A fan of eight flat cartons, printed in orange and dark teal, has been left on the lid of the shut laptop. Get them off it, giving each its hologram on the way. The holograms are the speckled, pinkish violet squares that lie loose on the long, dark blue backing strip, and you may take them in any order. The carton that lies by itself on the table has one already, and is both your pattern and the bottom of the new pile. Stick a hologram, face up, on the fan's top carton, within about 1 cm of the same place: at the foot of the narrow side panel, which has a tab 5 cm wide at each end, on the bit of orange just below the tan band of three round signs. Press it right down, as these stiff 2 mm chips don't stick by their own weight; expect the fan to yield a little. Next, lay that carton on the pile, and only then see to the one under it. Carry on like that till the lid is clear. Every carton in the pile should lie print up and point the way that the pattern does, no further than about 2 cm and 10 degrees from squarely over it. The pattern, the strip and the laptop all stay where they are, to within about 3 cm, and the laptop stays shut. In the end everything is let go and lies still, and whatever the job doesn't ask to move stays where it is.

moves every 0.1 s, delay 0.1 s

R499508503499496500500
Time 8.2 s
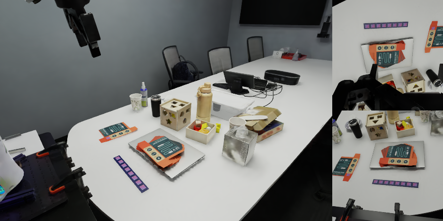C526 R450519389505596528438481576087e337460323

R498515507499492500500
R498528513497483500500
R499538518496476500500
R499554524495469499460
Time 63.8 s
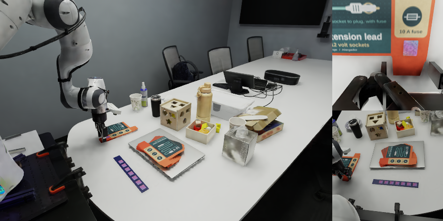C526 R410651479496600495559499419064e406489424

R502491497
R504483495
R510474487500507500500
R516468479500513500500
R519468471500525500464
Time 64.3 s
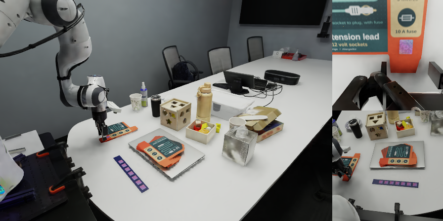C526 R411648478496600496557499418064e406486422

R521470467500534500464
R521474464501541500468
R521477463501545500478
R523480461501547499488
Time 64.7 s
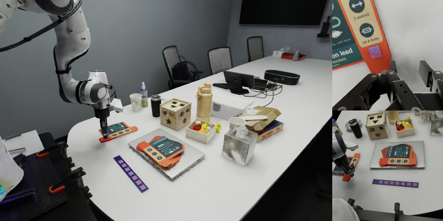C526 R419640469497600498527499404035e407477416

R525482459501547499500
R526485459500547499500
R526488459500547499500
R527492460500548499500
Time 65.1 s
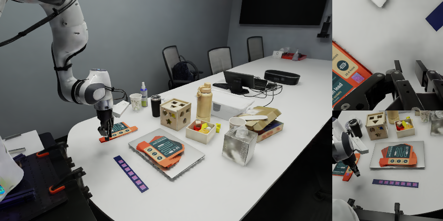C526 R427636457498600499480499402028e407472411

R527495461501548499500
R529503458501546499500
R532510455500545500500
R531523458500531500500
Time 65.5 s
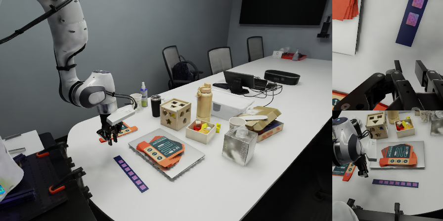C526 R436635445500600500437500422028e409470407

R528534464500519500500
R520540477501509500500
R512542487500505501500
R506536499
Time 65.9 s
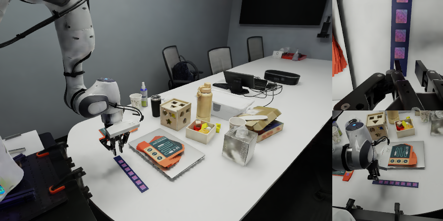C526 R444640432500600500422500437028e416473406

R504530507
R504523510
R504518509
R504515508
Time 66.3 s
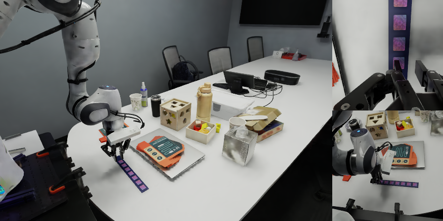C526 R444647431500600499421499438028e419479408

R504514507
R503514507
R503514507
R503514506
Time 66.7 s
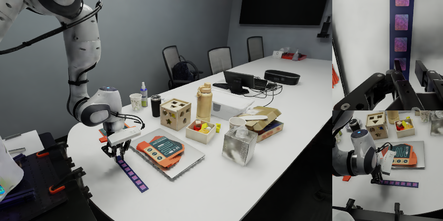C526 R444648431500600499421499438028e420480409

R503514506
R503514506
R503514506
R503513506
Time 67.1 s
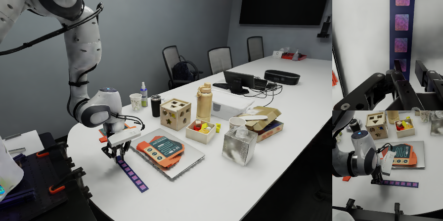C526 R444649431500600499422499438028e420481409

R503512506
R503511506
R503510507
R503509505
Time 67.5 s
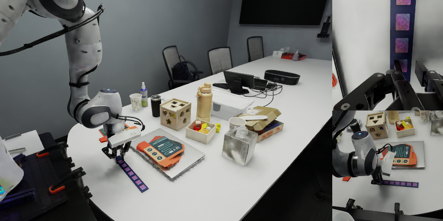C526 R444650432500600499421499438028e421482409

R503507503
R502504501
hold
hold
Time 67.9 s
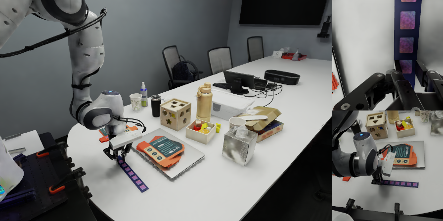C526 R445652433499600500421499439028e423484410

hold
hold
hold
R499501499500499500472
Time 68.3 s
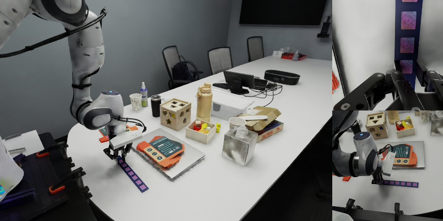C526 R445652433499600500421499438028e423484410

R499501499500500500472
R499501499500500500475
R498502498500500500482
R498500498500500500482
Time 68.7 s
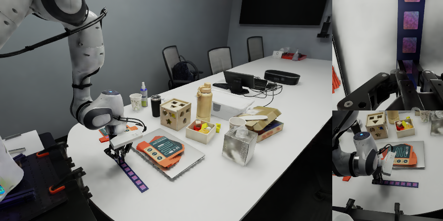C526 R445652433499600500422500438018e422484409

R498498498500500500482
R499489499
R500481500
R508467505
R516454510
R533445520
R547441527499500500490
R558451533
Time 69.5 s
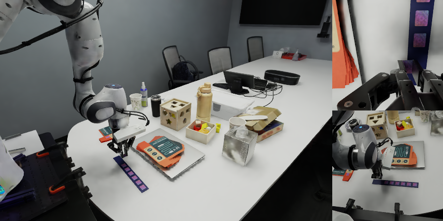C526 R451644438500600502421501438018e421479407

R562464535499499499490
R552482528
R541497520
R527507511497499500490
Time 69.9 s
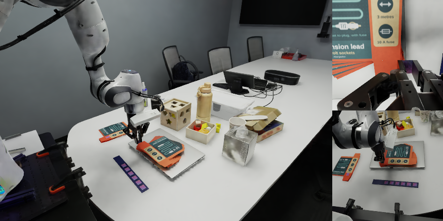C526 R467634449502600504421503439018e420476404

R519513506497499500490
R512511502497498500490
R509508500497498500490
R507503499497498500490
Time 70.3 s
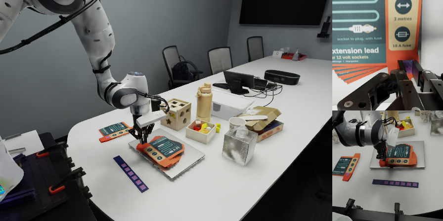C526 R471638452501600503421503439018e422480406

R507500498497498500490
R506498498497498500490
R506498497497499500490
R505498497497499500490
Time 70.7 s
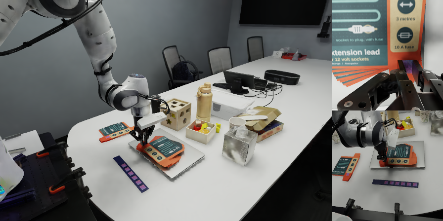C526 R472640452501600503421503439018e423482407

R505498497497499500490
R505498497
R505498497
R505498497
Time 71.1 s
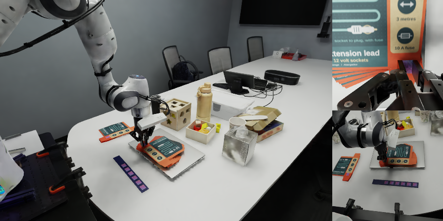C526 R472641452501600503421502439018e424483407

R505499497
R506497497
R506496497
R506495497
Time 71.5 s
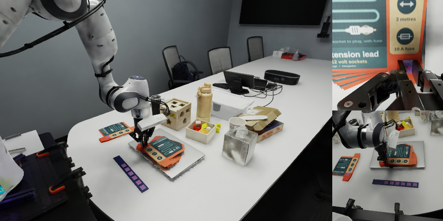C526 R472642452501600502421502439018e424484408

R506495497
R506494497
R504495497
R502495498
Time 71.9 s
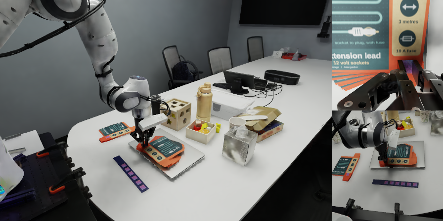C526 R473642452501600502422502437018e424484408

R500496499
R498496500
R498497500
R498497500
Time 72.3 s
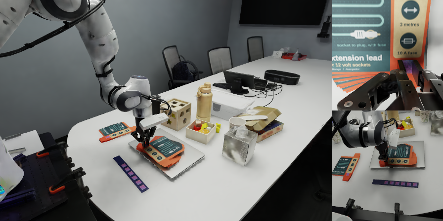C526 R474642452501600500422501438018e424484408

R498497500
R498498500
R498499500
R497499499
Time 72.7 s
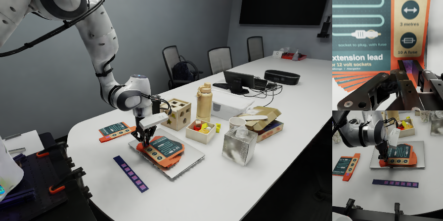C526 R474641452501600500421501438018e424483407

R497500499
R497500499
R498500499
hold
hold
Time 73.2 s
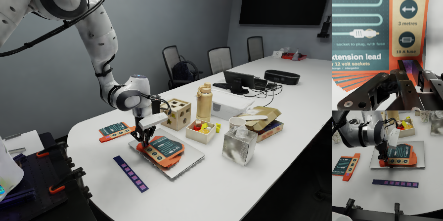C526 R473641452501600500422501438018e424483407

hold
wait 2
R501501500501500500514
R501502500501500500510
R501502500501500500510
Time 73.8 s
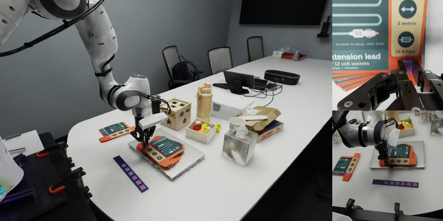C526 R473641451501600500422501438022e424483407

R501501501
R501498501501500499500
R501494501
R502491501500500497500
R502488500499500496500
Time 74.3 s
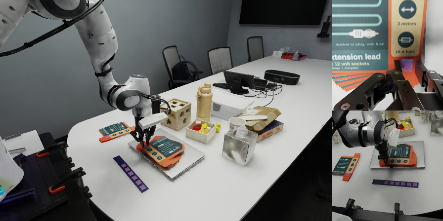C526 R473641451501600500422501438028e423483407

R502487500498500495500
R501488500498500495500
R500491500498500495476
R501494500498500495476
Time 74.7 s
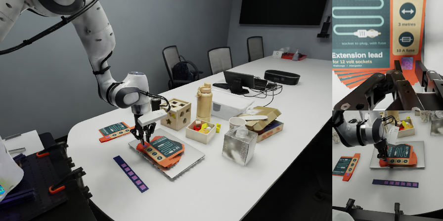C526 R473638452504600499421503438026e421481408

R501498499499500496480
R501501499499500497490
R502503499
R503505499
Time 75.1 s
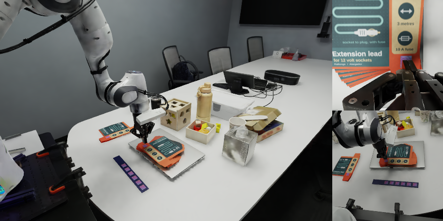C526 R473637451506600498421504438004e419480410

R503507500
R503509501
R503511502
R503513502
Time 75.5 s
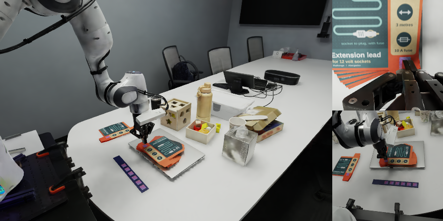C526 R473637451506600498421504439004e419480410

R504513502
R504514503
R505514504
R505514505
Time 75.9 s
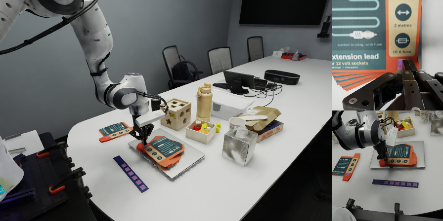C526 R472639450506600497421504439004e419481410

R506514505
R507514506
R506514506
R505514505
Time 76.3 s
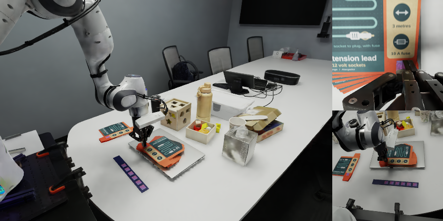C526 R472641450506600497421503439004e420482411

R504514504
R504513504
R504511505
R504509505
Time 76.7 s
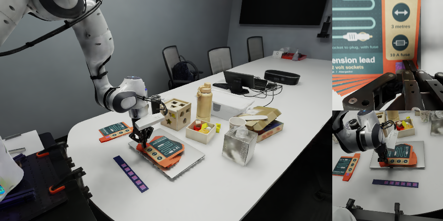C526 R472642449507600497421504439004e420483411

R505508505
R505508505
R505508505
R505508505
R504507505
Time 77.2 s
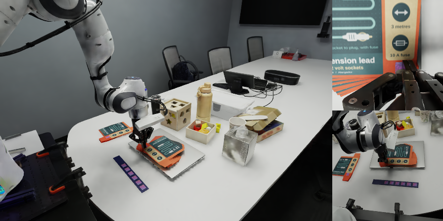C526 R472643449507600497421504438004e420484411

R504507504
R504507504
R503507503
R503507503
R503497502
R502488501
R502482501
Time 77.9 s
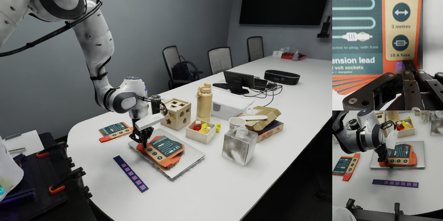C526 R472643450507600498421504438004e420484412

R501477501
R497479507502500502540
R492483511504500504540
R487492514505500505540
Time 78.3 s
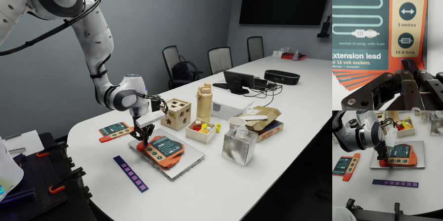C526 R473640452509600499422506438012e420483411

R486500516506500506540
R489504513505499505540
R493508511504499504536
R497509508503499503526
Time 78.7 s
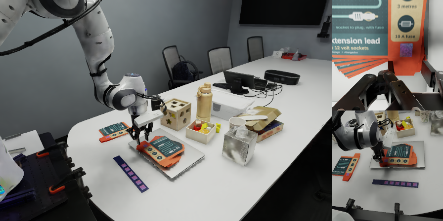C526 R469640457505600504421506439051e422483409

R499510506503499502516
R501508504502499502507
R501506503
R502504503
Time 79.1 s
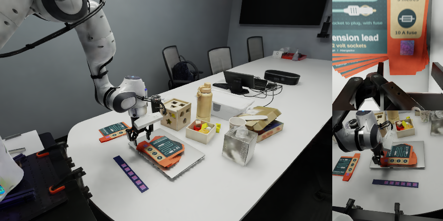C526 R469643458503600505421506439072e423485409

R501502503
R501501503
R500500502
hold
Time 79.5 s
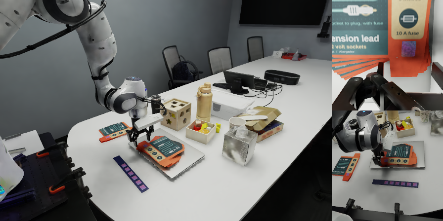C526 R469644458503600505421505439072e424486410

hold
R500499502
hold
hold
hold
